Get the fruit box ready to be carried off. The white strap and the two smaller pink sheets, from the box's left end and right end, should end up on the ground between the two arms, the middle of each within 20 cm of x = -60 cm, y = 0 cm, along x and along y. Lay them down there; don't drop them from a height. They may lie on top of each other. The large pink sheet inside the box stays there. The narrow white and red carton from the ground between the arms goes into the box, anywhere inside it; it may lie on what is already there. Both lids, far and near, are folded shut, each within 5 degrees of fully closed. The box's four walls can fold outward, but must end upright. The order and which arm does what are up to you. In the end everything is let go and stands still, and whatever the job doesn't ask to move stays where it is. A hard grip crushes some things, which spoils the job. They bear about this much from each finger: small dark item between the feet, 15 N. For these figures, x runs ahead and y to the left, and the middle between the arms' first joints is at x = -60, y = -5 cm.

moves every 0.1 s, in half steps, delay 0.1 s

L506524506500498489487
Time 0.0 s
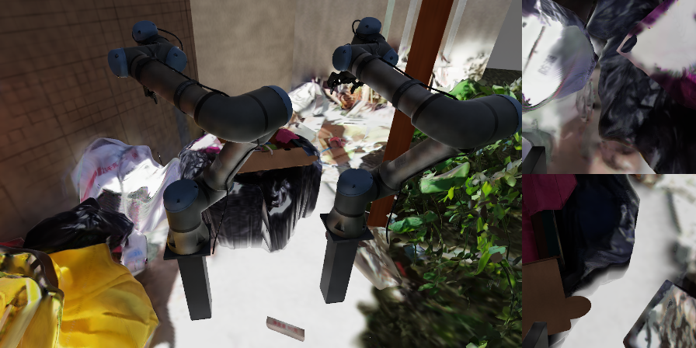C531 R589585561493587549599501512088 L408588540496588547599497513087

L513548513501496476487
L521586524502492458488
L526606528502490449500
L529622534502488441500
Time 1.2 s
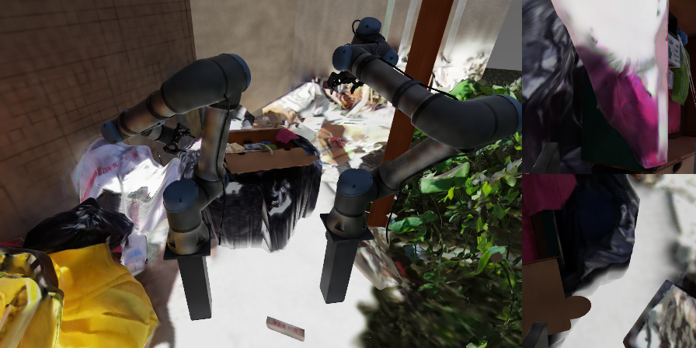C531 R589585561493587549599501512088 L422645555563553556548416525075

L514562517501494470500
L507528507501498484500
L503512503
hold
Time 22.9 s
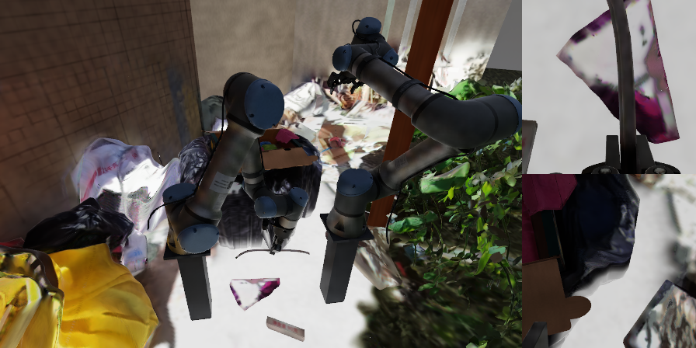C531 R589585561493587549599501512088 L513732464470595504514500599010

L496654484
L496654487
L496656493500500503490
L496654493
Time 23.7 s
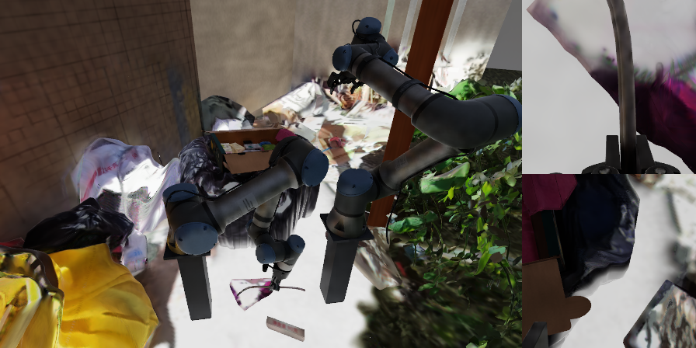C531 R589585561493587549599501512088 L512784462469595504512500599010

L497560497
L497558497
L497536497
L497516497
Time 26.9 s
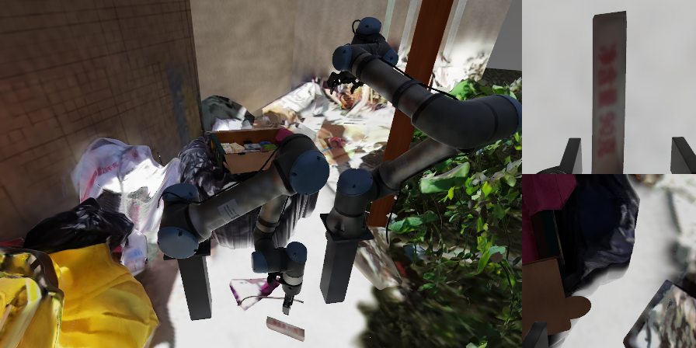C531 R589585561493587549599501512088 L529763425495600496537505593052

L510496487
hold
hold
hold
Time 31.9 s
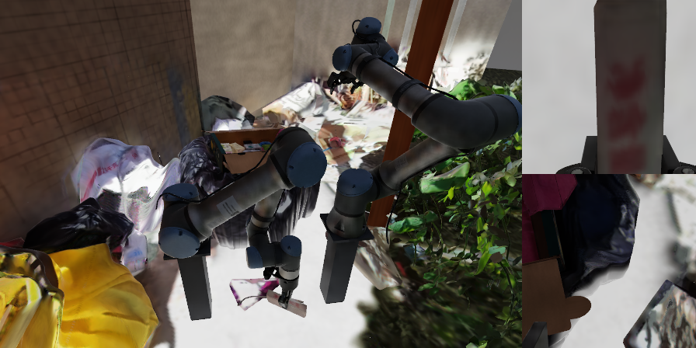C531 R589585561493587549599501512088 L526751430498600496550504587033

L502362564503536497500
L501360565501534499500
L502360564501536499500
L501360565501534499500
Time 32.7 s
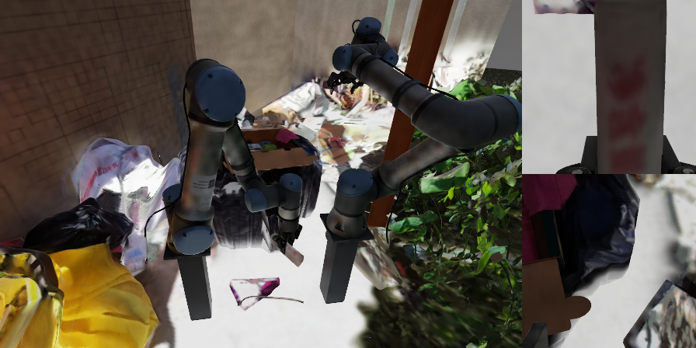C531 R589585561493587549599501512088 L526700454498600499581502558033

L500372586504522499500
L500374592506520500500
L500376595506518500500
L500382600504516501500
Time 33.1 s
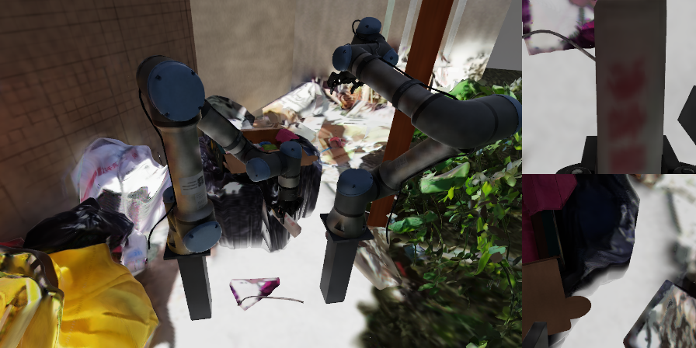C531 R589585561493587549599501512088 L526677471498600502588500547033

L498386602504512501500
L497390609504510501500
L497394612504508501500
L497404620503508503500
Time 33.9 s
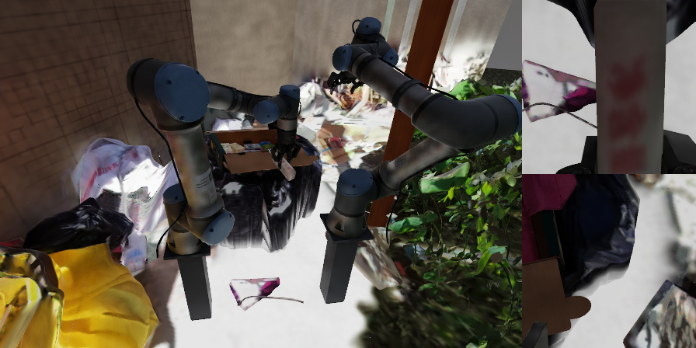C531 R589585561493587549599501512088 L525642514496600507593501536033

L497456646499504501500
L496472650
L497480651497502503500
L496490653496500504500
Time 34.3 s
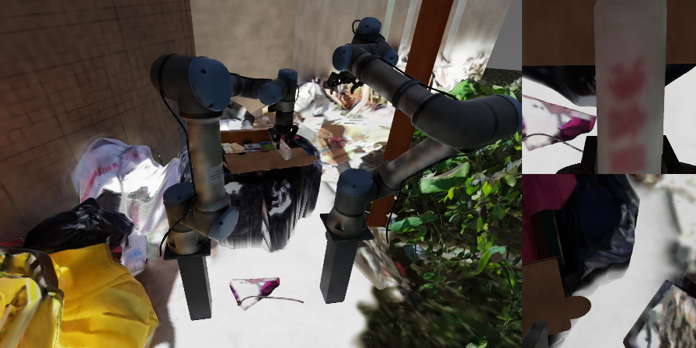C531 R589585561493587549599501512088 L525636541496600506594502535033

L497496651
L496500653496500501500
L496498653496500501500
L496498653494500503500
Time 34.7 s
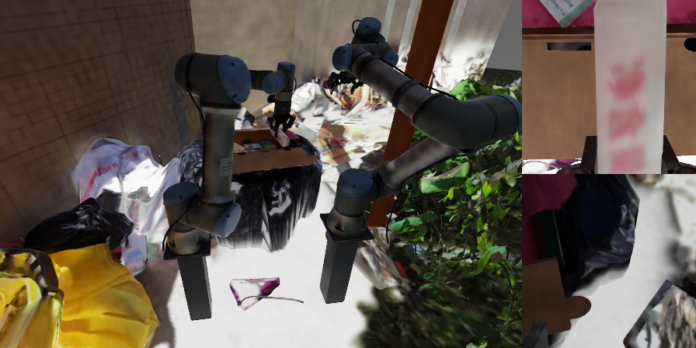C531 R589585561493587549599501512088 L524635569494600503594505534033

L497500651
L497500651496500501500
L496500653496498501500
L493524642
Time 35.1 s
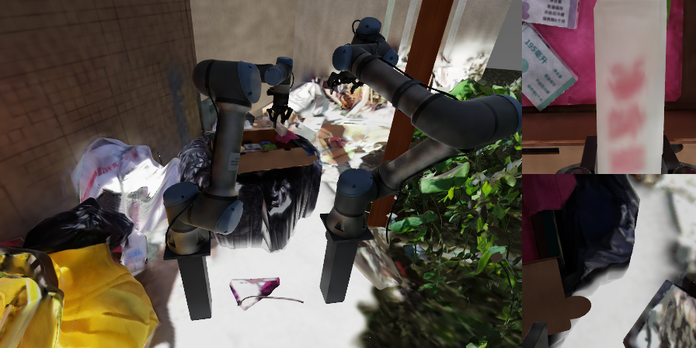C531 R589585561493587549599501512088 L524634597493600500594507535033

L492550626496500501500
L488588581
L486608548
L486616517
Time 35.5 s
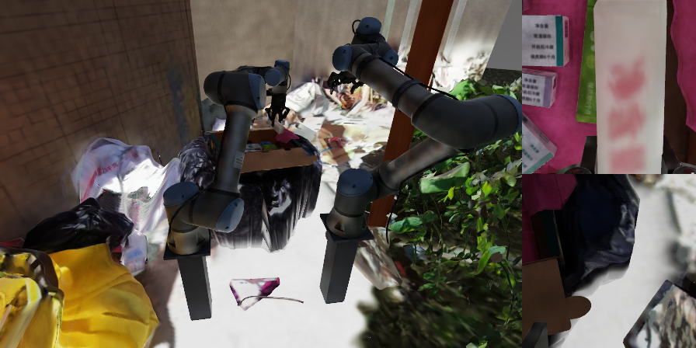C531 R589585561493587549599501512088 L522647614492600499594508534033

L486610511
L490590504
L493576501
L494562500
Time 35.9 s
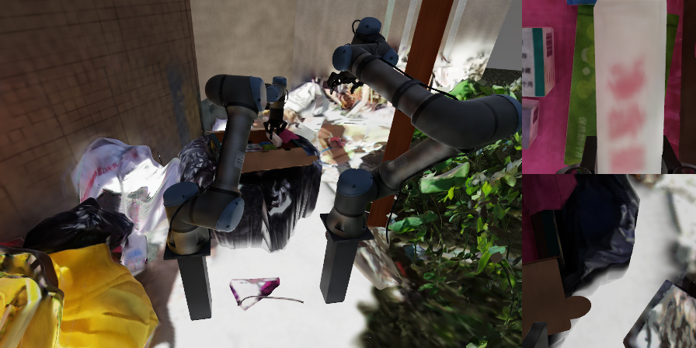C531 R589585561493587549599501512088 L520664616492600499594508534033

L493558499
L496536499
L497516500
hold
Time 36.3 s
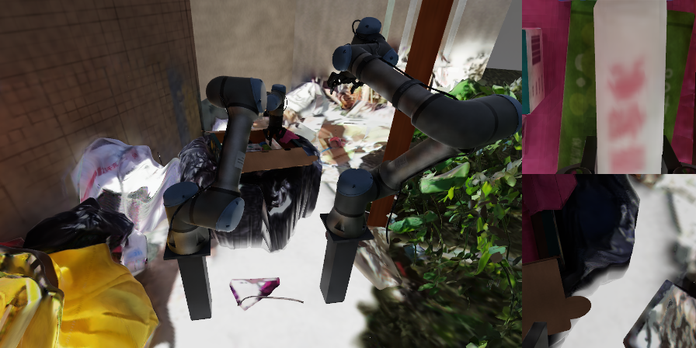C531 R589585561493587549599501512088 L520671616492600499594508534033

hold
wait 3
L500500500500500500515
L500500500500500500515
L500500500500500500515
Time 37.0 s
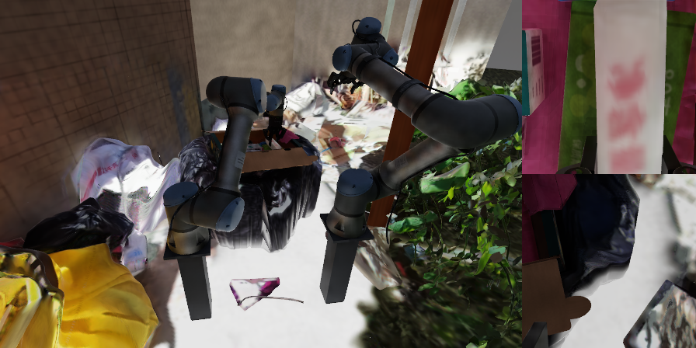C531 R589585561493587549599501512088 L520672616492600498594508534044

hold
hold
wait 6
L503470500
L504440501
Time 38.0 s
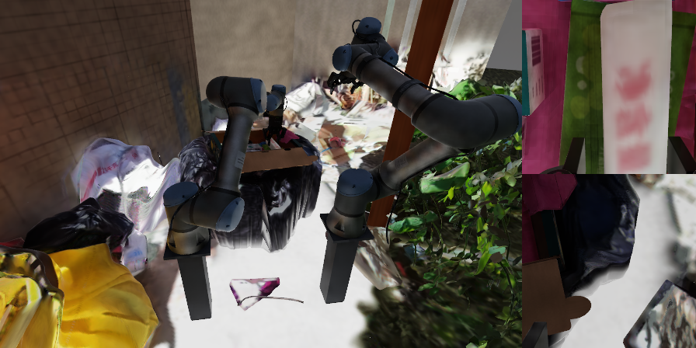C531 R589585561493587549599501512088 L520671616492600498594508534048

L511404503
L516390504
L541392515510500504500
L565402525518500507500
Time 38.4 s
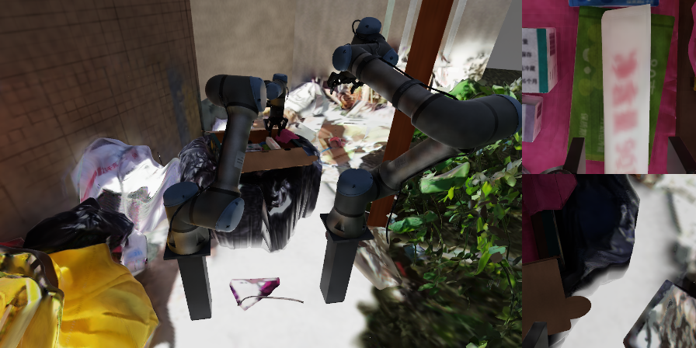C531 R589585561493587549599501512088 L522653617492600499593508535048

L598432537528500511500
L612458543531500511500
L599480538528500511500
L575486529521500507500
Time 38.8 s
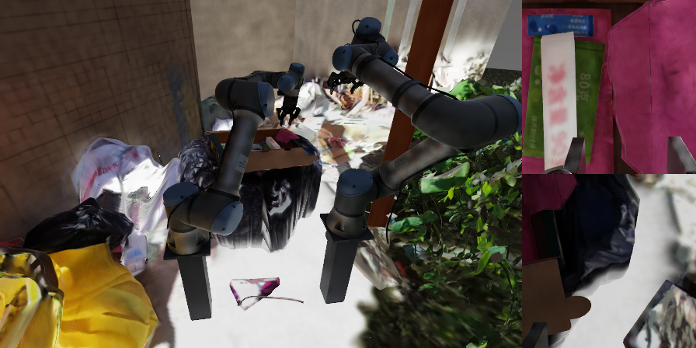C531 R589585561493587549599501512088 L541643624485597518593508536048

L537494514510500504500
L517496505
hold
hold
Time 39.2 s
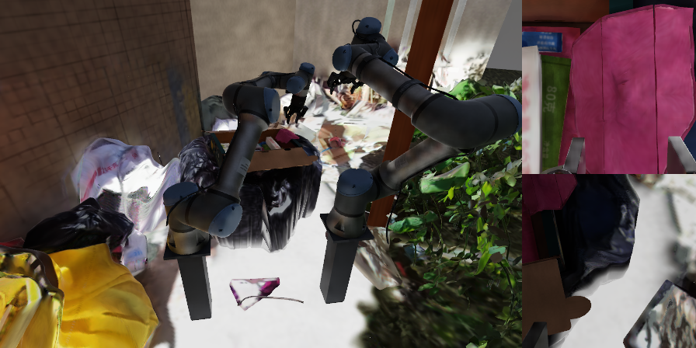C531 R589585561493587549599501512088 L545642626483596522593508536048

hold
L494528511500502500539
L488554521500504500539
L482584530500504500539
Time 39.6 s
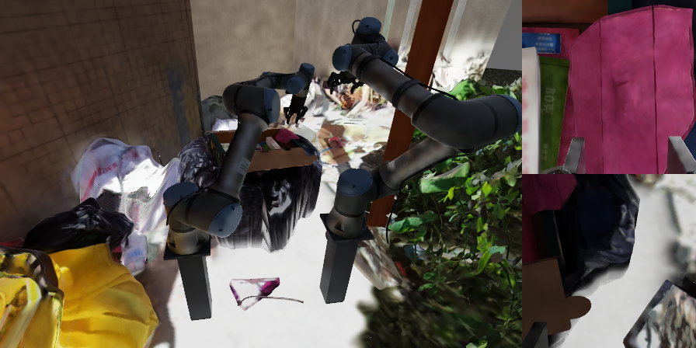C531 R589585561493587549599501512088 L545646628483596522593508535060

L481592531500502500527
L486588523500502500515
L490576513
L497564503
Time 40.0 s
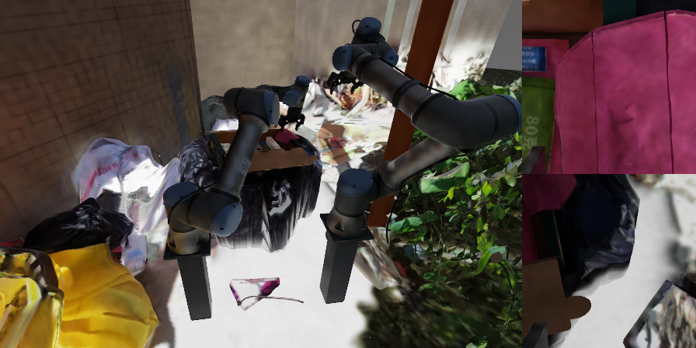C531 R589585561493587549599501512088 L542662632484596523594508534087

L499560501
L499536499
L499516499
hold
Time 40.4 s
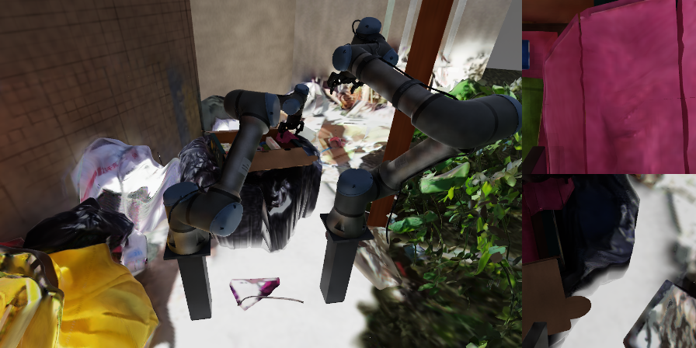C531 R589585561493587549599501512088 L542669632484596523594508534087

hold
hold
L499500501500500500460
L499500501500500500460
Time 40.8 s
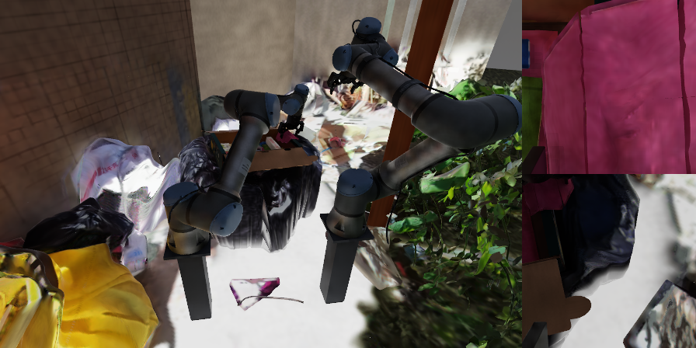C531 R589585561493587549599501512088 L542669632484596523594508534087

L500500500500500500461
L500500500500500500476
L500500500500500500491
hold
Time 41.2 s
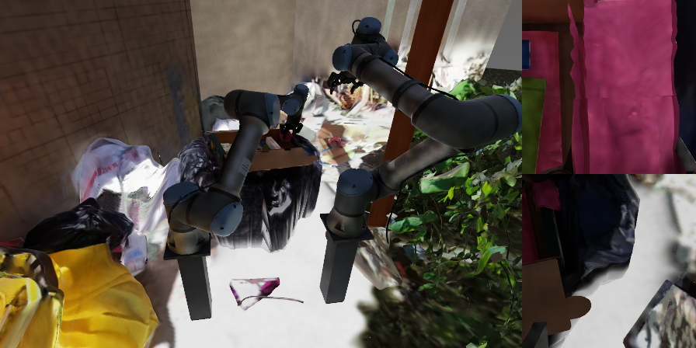C531 R589585561493587549599501512088 L542669632484596523594508534048

hold
hold
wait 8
L503472500
L504444501
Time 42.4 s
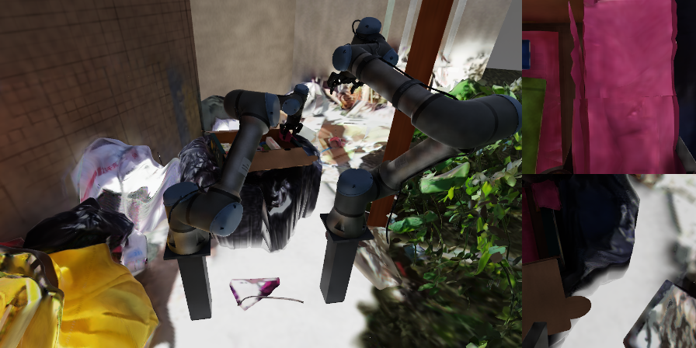C531 R589585561493587549599501512088 L542669632483596522594508534048

L506400497
L507376493
L504366479
L501372470
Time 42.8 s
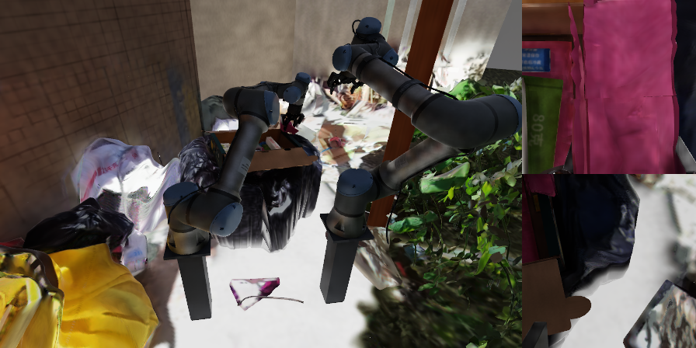C531 R589585561493587549599501512088 L543649631483596522594508534048

L498402467
L498426476
L500464486
L500482494
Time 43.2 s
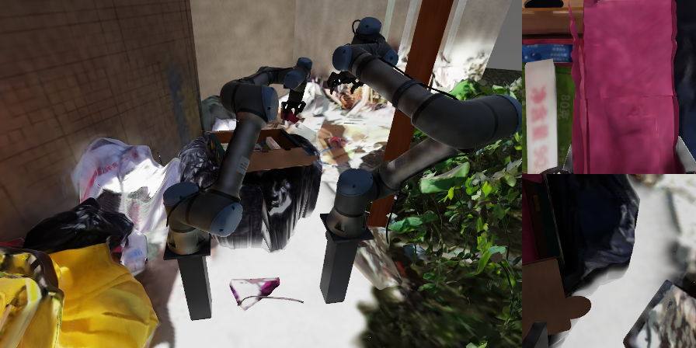C531 R589585561493587549599501512088 L542635626483596522594508534048

L501494499
L500494500
L500496500
hold
hold
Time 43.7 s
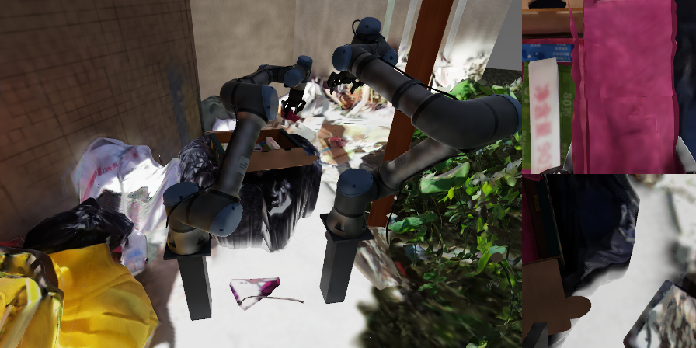C531 R589585561493587549599501512088 L542634626484596523594508534048

hold
hold
L497500469
L491498438
L483496391500500497500
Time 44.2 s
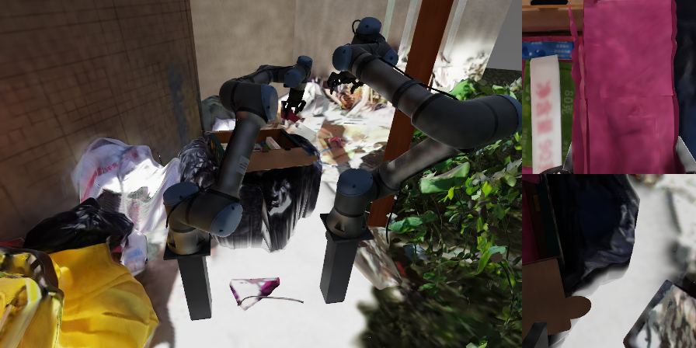C531 R589585561493587549599501512088 L542634621483596523594508534048

L479496370
L477496349501500496500
L477496349
L476496348501500496500
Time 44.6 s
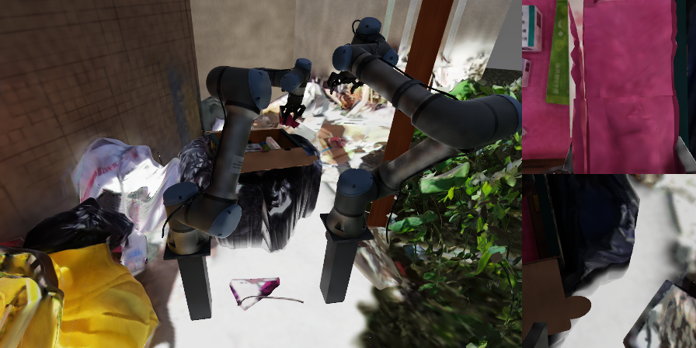C531 R589585561493587549599501512088 L537634596485596523594506534048

L477496349
L476496348501500496500
L477496349
L476498348500500497500
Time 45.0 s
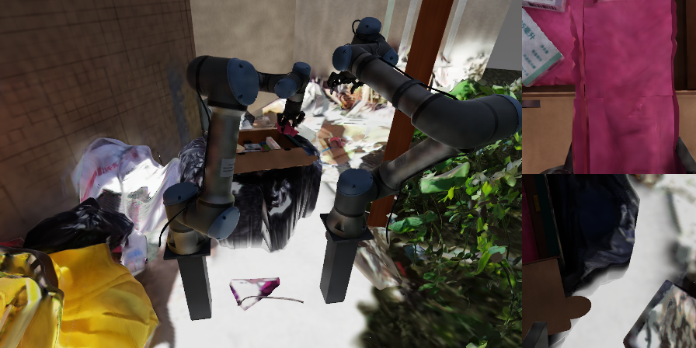C531 R589585561493587549599501512088 L533633567487596524594504534048

L477498349500500497500
L476504348
L478508347501500496500
L480522349
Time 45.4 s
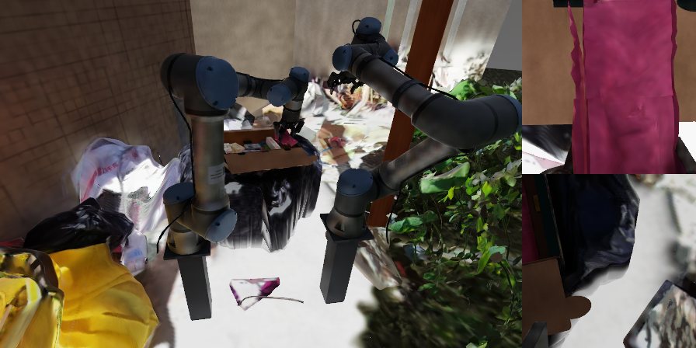C531 R589585561493587549599501512088 L529633539489596524594502534048

L483530352
L486548354499500499500
L487558359
L491574366
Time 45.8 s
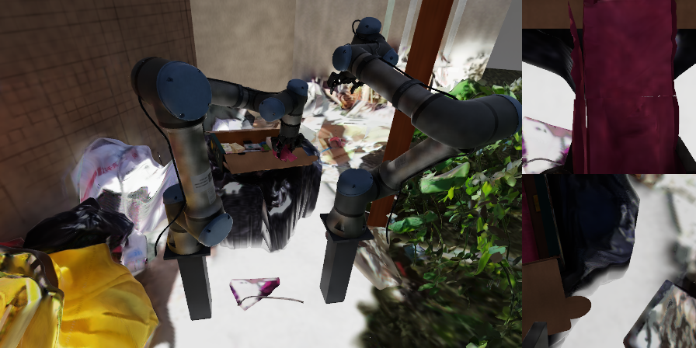C531 R589585561493587549599501512088 L526641512490597524594501534048

L494582371501500499500
L497596380
L497604385
L502614395
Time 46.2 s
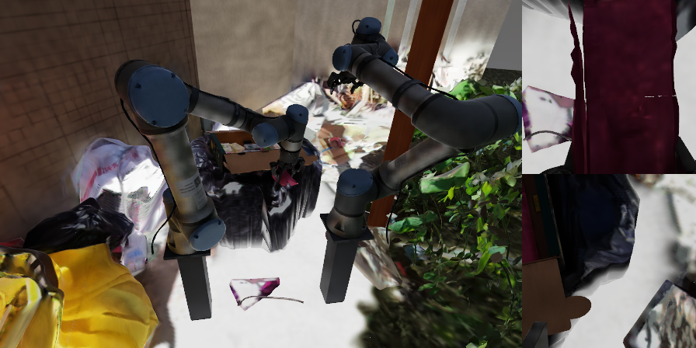C531 R589585561493587549599501512088 L525657489491597525594500534048

L502620401
L503626408
L502628412
L501634419
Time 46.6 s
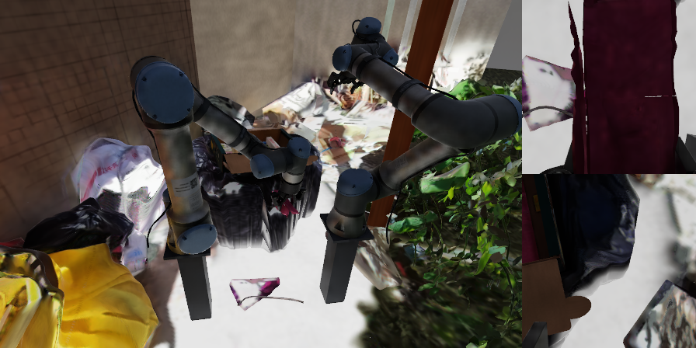C531 R589585561493587549599501512088 L526680472491597525594500534048

L501638425
L499642435
L498644439
L495648448
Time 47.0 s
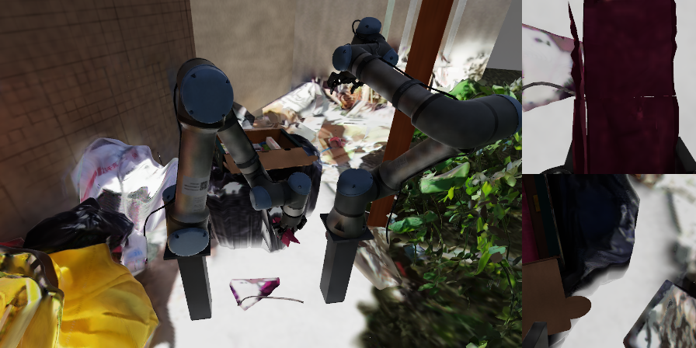C531 R589585561493587549599501512088 L526705459491597525594500534048

L497650452
L495654462
L497654466
L495656473
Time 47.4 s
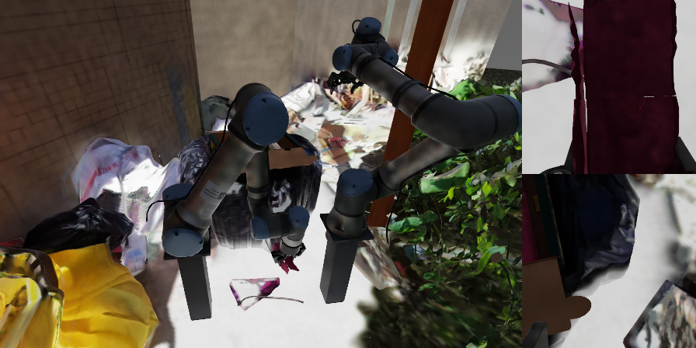C531 R589585561493587549599501512088 L525733452491597525594500534048

L495654476
L494656480
L494656480
L496644482
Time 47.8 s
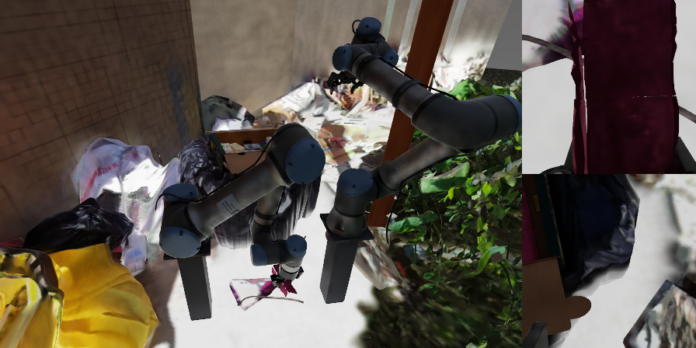C531 R589585561493587549599501512088 L525761448491597525594500534048

L496630482
L497602489
L496582493
L497564497
